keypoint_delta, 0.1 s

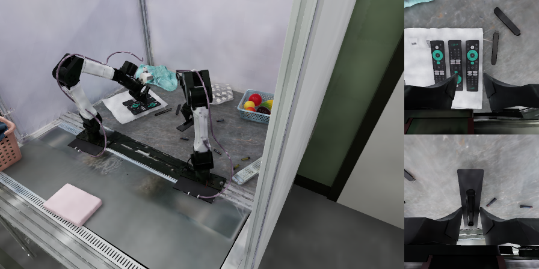R -56 827 1125, 16 97 20, 76 1 -65, 44. L -342 822 1316, 49 75 44, 62 5 -78, 70. Camera 902, 0 64 77, 100 0 0

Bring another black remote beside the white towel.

R456502515541499472473498527 L500494492510493504502493510
